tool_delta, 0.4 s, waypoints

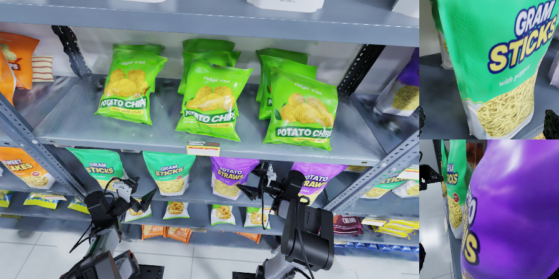R 156 682 404, -92 2 40, 40 4 92, 93. L -231 716 377, 55 18 82, 83 -1 -56, 93. Camera 865, 2 75 66, 100 -3 0

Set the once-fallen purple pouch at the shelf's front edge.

R512522508499500505501 L500500500500500500501
